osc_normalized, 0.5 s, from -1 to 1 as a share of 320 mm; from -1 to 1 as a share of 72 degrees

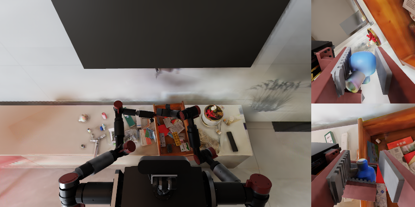R 513 -15 236, 54 33 -77, 7 -94 -34, 30. L 498 -10 215, -3 -98 -18, 55 13 -82, 26. Camera -102 19 1236, 57 1 -82, 0 -100 -1

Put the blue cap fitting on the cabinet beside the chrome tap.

[-0.002, -0.013, 0.067, 0.000, 0.000, 0.000, 0.16, 0.000, 0.009, 0.032, 0.000, 0.000, 0.000, 0.47]
